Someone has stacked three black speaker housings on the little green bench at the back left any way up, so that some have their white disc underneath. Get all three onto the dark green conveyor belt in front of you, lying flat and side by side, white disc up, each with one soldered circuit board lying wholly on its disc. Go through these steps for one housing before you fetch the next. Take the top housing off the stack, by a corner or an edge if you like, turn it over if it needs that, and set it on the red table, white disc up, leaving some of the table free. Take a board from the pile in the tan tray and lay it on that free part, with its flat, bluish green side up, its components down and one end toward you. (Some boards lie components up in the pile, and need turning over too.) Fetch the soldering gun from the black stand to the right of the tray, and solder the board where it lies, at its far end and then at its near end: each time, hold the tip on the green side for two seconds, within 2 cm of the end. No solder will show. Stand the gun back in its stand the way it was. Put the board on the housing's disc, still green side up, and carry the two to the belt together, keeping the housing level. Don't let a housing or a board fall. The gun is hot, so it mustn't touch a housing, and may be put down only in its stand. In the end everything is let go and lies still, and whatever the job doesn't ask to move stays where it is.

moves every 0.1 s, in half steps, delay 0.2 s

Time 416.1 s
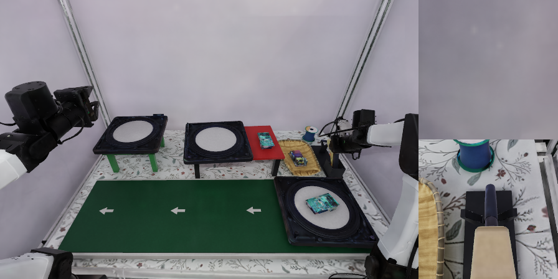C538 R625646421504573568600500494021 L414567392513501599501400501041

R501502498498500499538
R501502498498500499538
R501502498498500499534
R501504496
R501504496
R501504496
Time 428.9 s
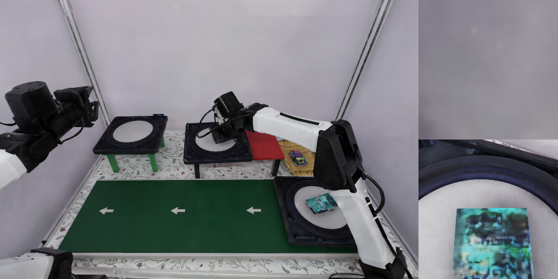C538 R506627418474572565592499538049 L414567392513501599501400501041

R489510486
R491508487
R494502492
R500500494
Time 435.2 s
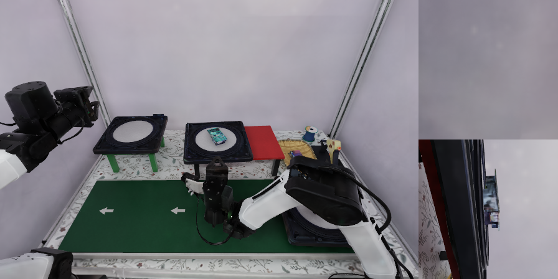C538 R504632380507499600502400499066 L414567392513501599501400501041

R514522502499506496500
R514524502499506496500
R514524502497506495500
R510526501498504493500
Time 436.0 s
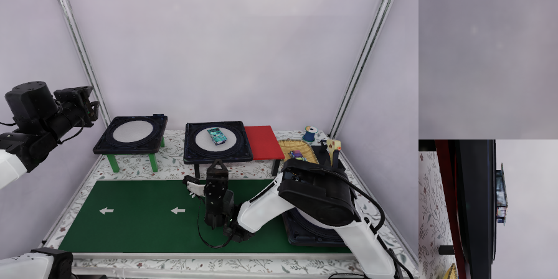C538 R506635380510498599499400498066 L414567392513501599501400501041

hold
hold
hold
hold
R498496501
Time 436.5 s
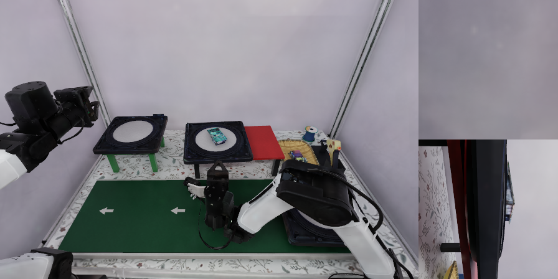C538 R506636380511499599497400499066 L414567392513501599501400501041

R498496501
R499494502
R498492499
R498492499
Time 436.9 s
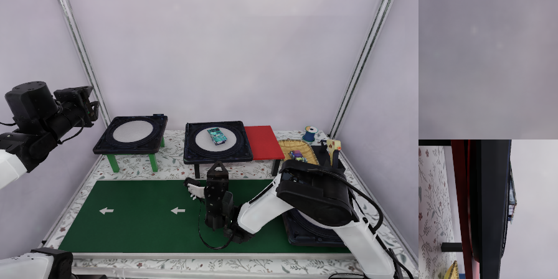C538 R506637380511499599497400499066 L414567392513501599501400501041

R498492512501496502500
R497492524501492502500
R495492536501488502500
R495492544501484502500
R492492533501486502500
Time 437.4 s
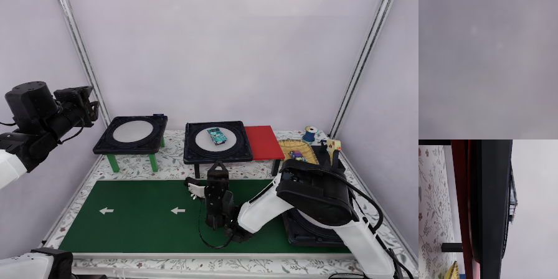C538 R507637381510499599497400499066 L414567392513501599501400501041

R488492526502484501500
R485492521502484501500
R485492523500484500500
R490494520500488500500
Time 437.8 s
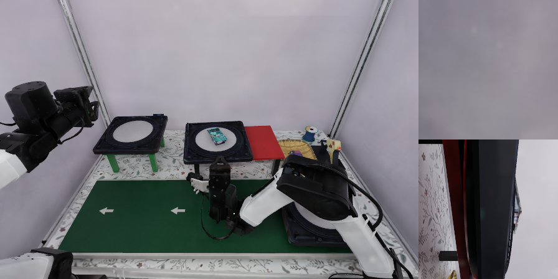C538 R507637387507499600498400499066 L414567392513501599501400501041

R492492519502490501500
R490490518501490502500
R488490519501488502500
R489490522501488502500
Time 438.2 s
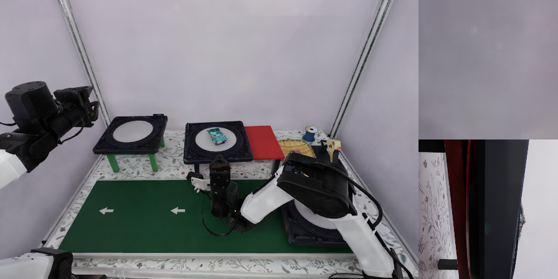C538 R507637389503500600497400500066 L414567392513501599501400501041

R490488518501490502500
R490488512503492503500
R489488507503494505500
R489486503503494505500
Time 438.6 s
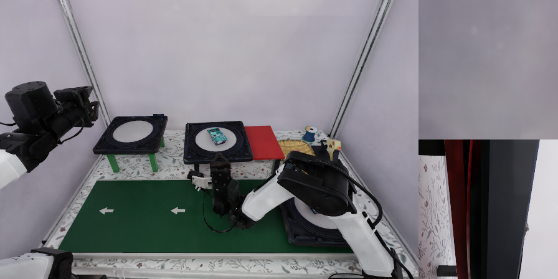C538 R507637391500500600496400500066 L414567392513501599501400501041

R491486503503494505500
R491486503503494505500
R493486504503496505500
R495488503
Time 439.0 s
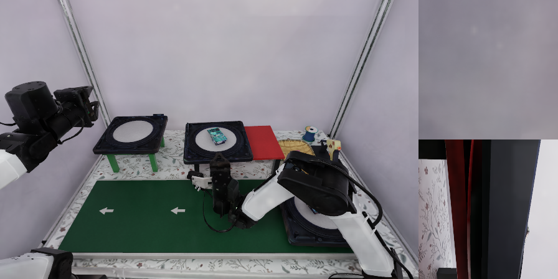C538 R506638392499500600496400500066 L414567392513501599501400501041

R497488503
R499490502
R499492502
R502494501
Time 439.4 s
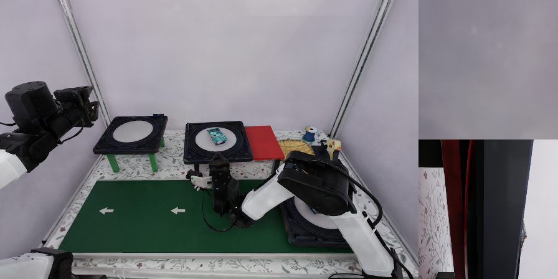C538 R505637392497500600497400500066 L414567392513501599501400501041

R502494501
R500496500
R502496501
hold
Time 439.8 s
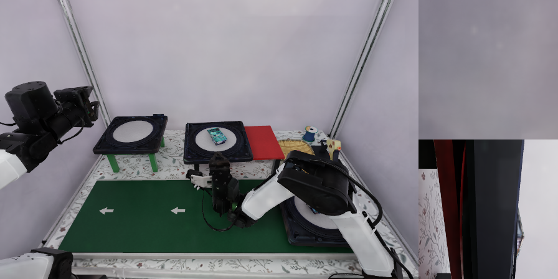C538 R505636392497500600498400499066 L414567392513501599501400501041

hold
R500498500500500500460
R501498498500500500460
R501498498500500500460
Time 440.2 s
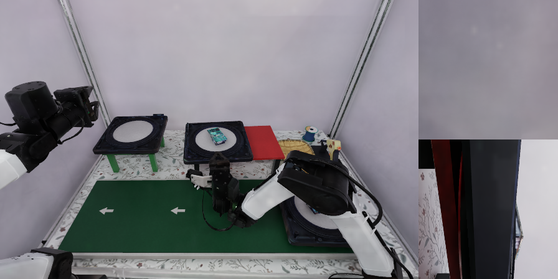C538 R505636392497499600498400499058 L414567392513501599501400501041

R501498498500500500474
R500498500500500500480
R501498498500500500480
R501498498501500498480
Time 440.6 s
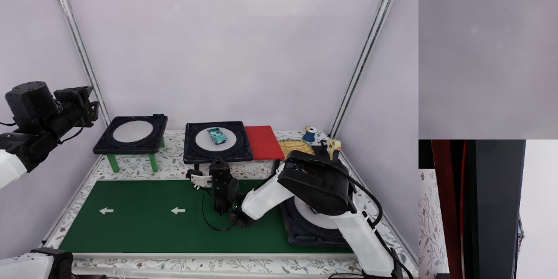C538 R505636392497499600498400499021 L414567392513501599501400501041

R502486499505500504490
R502474499508500509490
R503460497513500512490
R505448497518500518490
R505434497518500518490
R505422497517500520490
R505412497516500517490
R505398497514500515490
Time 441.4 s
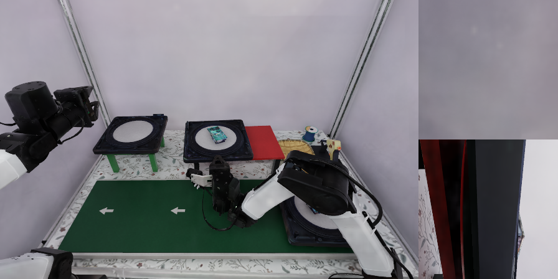C538 R505635392497498600499400498021 L414567392513501599501400501041

R503384497512500514490
R503378497512500514490
R502384499511500512490
R500390500509500511490
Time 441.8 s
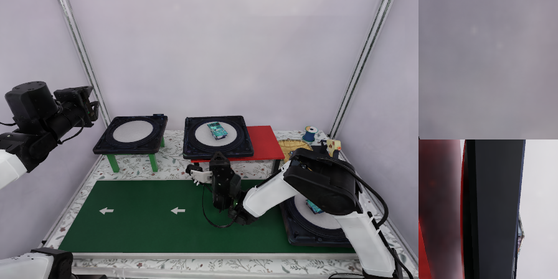C538 R506629392497496600500400496021 L414567392513501599501400501041

R498396501508500509490
R497394503508500509490
R499404502509500511490
R499418502511500514490
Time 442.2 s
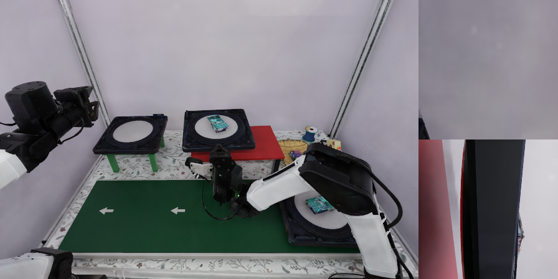C538 R506621392497497600499400497021 L414567392513501599501400501041

R499430502511500514490
R499438502511500514490
R499438502511500514490
R499436502512500516490
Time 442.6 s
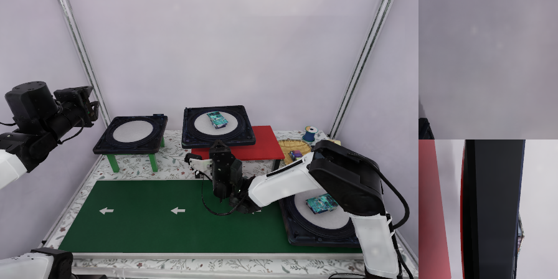C538 R506618392497498600497400498021 L414567392513501599501400501041

R499436502512500516490
R502446501511500514490
R502462499509500511490
R501482498506500508490
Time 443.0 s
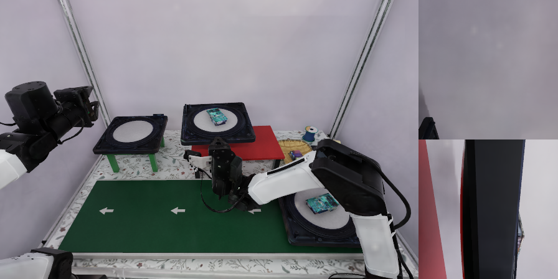C538 R505613392497496600499400496021 L414567392513501599501400501041

hold
R498512499
R498514501
R498516501
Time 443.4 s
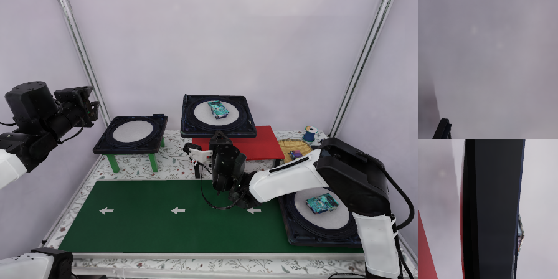C538 R506608392498491600505401492021 L414567392513501599501400501041

R498516501
R498516501
R498516501
R498514501
R498514499
R498514499
R479510500499488498490
R461504499501474498490
R439500496504458499490
R419494492506446500490
R410492488506438500490
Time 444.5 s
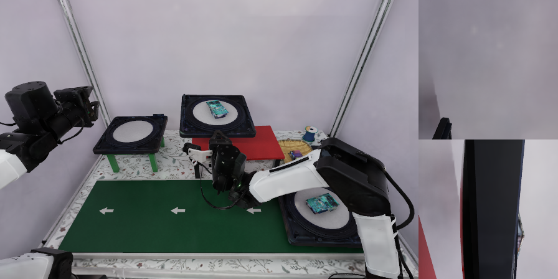C538 R504607392494491599506401491021 L414567392513501599501400501041

R408492481506434502490
R407494474506434502490
R409494469506434502490
R411494461504434501490
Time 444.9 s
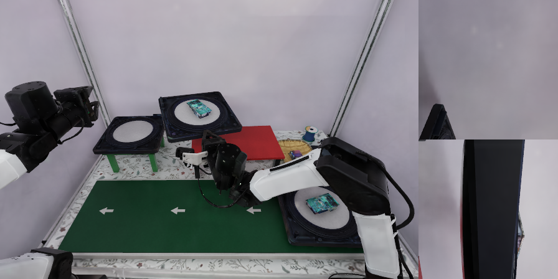C538 R494606391470488595507401490021 L414567392513501599501400501041

R415494456504434501490
R421494451504434501490
R426492447504434501490
R432490442503434503490
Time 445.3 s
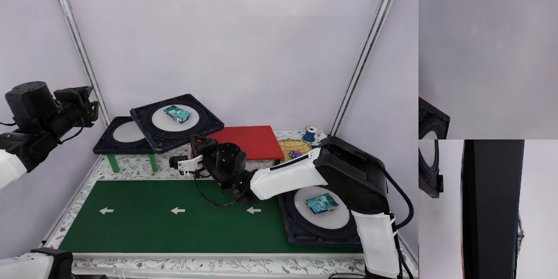C538 R483608386444489582507401491021 L414567392513501599501400501041

R437488437501436502490
R445486433501436502490
R450484431501436504490
R455482426501436504490
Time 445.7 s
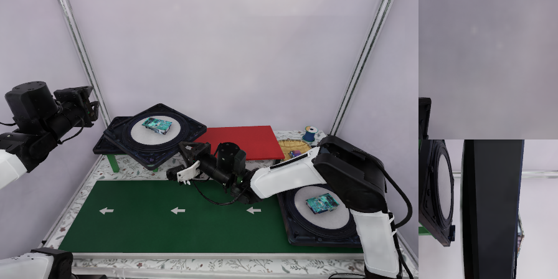C538 R474611379422493562504400494021 L414567392513501599501400501041

R462478426502438507490
R469478424502438507490
R475476422502438507490
R481488425500442506490
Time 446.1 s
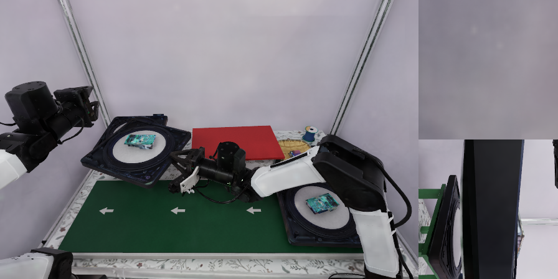C538 R468614369407497537502400497021 L414567392513501599501400501041

R485500431499446504490
R487520452499462504490
R492536472499476504490
R495540490501488504490
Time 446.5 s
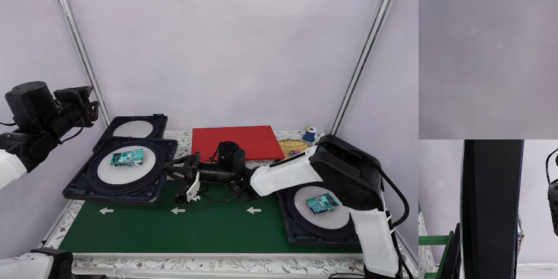C538 R466616359401499511501400499021 L414567392513501599501400501041

R498540501502496507490
R499538504502500507490
R501538504504500507490
R501540502504500507490
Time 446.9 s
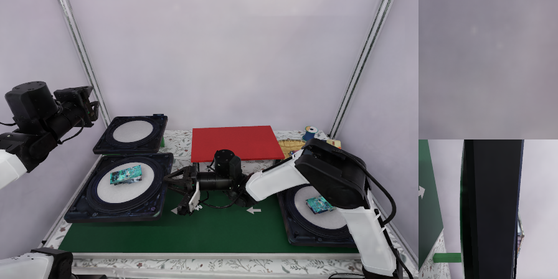C538 R464627356400503503497400502021 L414567392513501599501400501041

R501546502504500507490
R503548503505500506490
R502548501503500503490
R500538500506500502490
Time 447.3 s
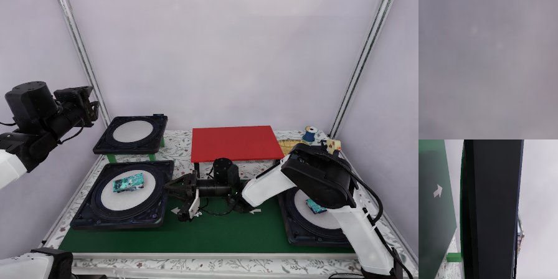C538 R464637357400504503496400503021 L414567392513501599501400501041

R500528500506500502490
R498508499509500505490
R496502499509500505490
R494500500509500505490
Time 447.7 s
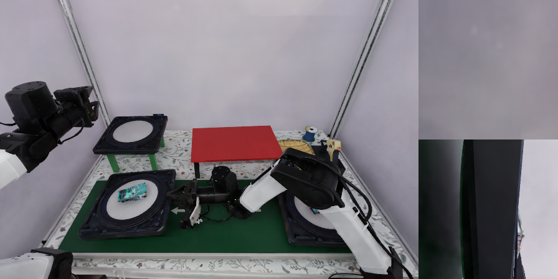C538 R464646357400509503492400505021 L414567392513501599501400501041

R494500500509500505490
R494498500507500504490
R491496502507500504490
R489494501507500504490
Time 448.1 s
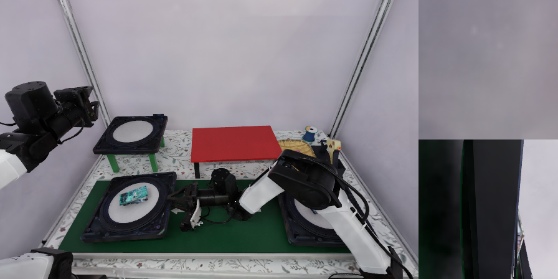C538 R464650357401511503490401504021 L414567392513501599501400501041

R489496501507500504490
R489502501506500502490
R491502502
R491498502
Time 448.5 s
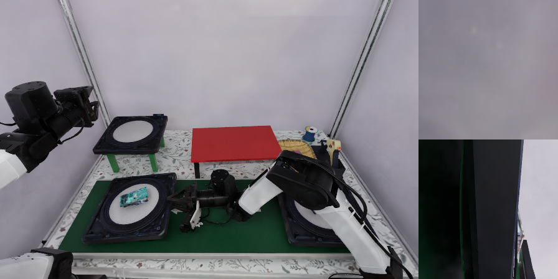C538 R464651357401511503489401503021 L414567392513501599501400501041

R493498502
R495498503
R495498503
R494498500
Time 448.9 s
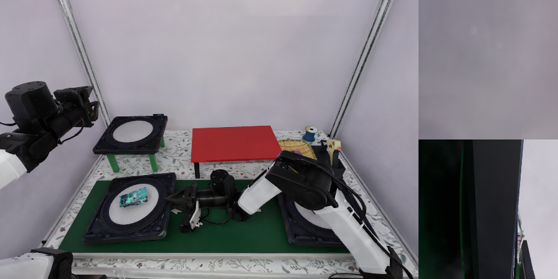C538 R464651358401511503489401503021 L414567392513501599501400501041

R496498501
hold
hold
hold
hold
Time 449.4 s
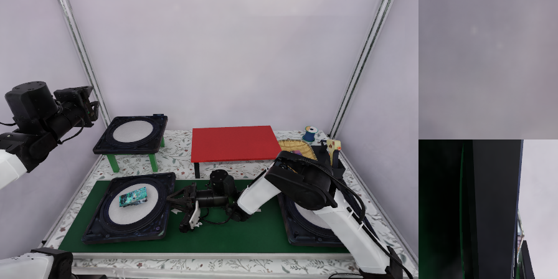C538 R463651358401511503489401502021 L414567392513501599501400501041

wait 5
R499500498501500498504
R499500498502500494500
R499502498500500492514
R499504498499500489508
R501508498498500485519
R506520495494500479511
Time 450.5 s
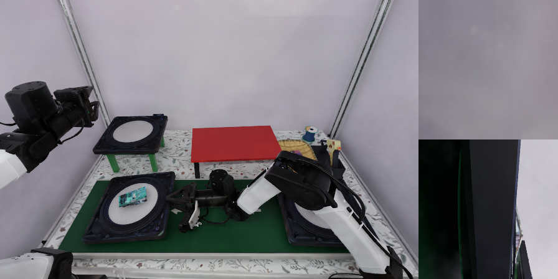C538 R463651358401510503490400500027 L414567392513501599501400501041

R508526494493500475523
R509526492491500474515
R509522492491500474523
R509522492489500474514
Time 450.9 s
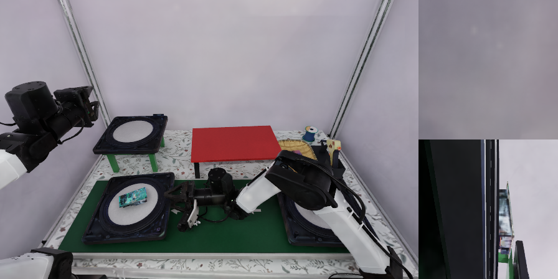C538 R462651359401511503488401498052 L414567392513501599501400501041

R509522490490500476509
R511522491490500478500
R511522491489500480500
R511522491489500480500
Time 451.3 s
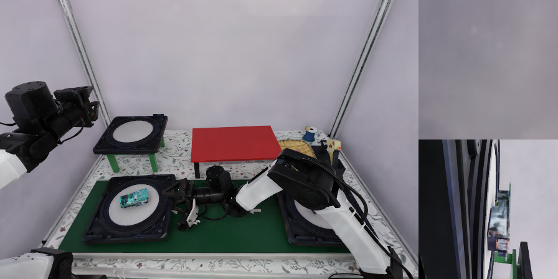C538 R462651359401515503485401497070 L414567392513501599501400501041

R511520491491500483500
R513518491490500484500
R512522493492500485500
R512532495489500486500
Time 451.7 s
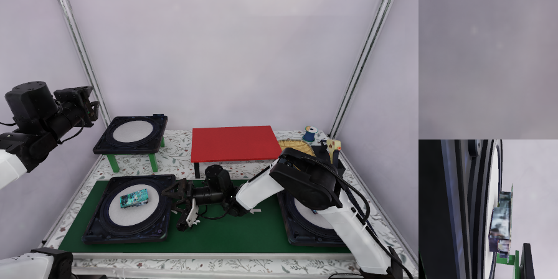C538 R462650359402518503482402498070 L414567392513501599501400501041

R512540495491500487500
R511538497493500489500
R509530497494502492500
R507524498495502494500
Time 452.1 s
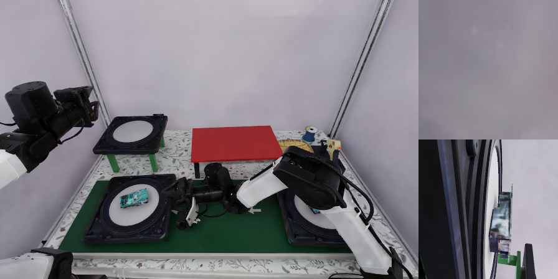C538 R462650358402521503479402499070 L414567392513501599501400501041

R504516501
R502508501
R500506500
R500506500
